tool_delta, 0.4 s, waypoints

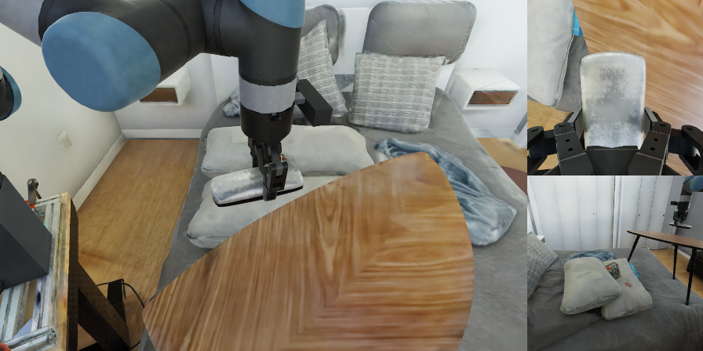R -1 342 378, -3 100 4, 29 5 -96, 59. Camera 455, 0 66 75, 100 0 0

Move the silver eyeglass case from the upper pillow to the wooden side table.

R502575563500500500460
